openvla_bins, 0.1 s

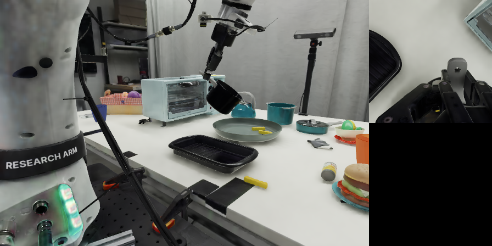R 78 -166 755, -35 82 44, 5 -46 89, 24. Camera 253, -3 -97 -25

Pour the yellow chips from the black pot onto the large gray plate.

133 125 135 137 139 144 0
